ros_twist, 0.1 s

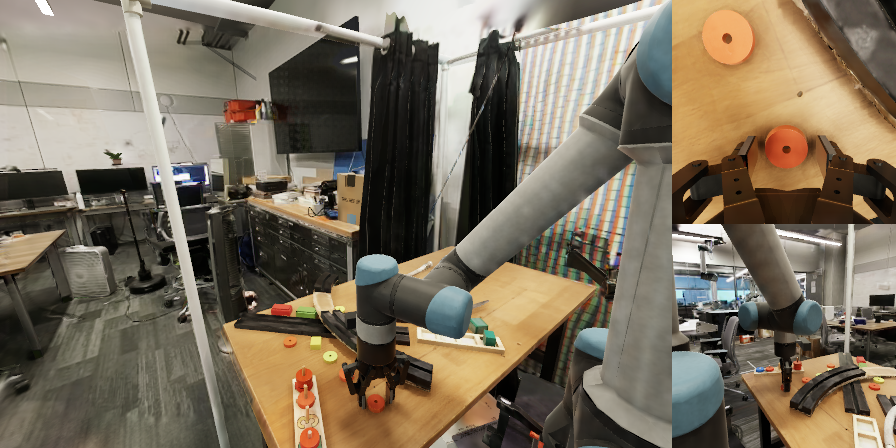R 322 190 22, -1 0 -100, -51 -86 1, 48. Camera 29 543 512, 73 -64 -25, -67 -75 -3

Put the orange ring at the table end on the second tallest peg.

twist: {linear: {x: 0.000, y: 0.000, z: 0.000}, angular: {x: 0.00, y: 0.00, z: 0.00}}
gripper: {position: 0.029}
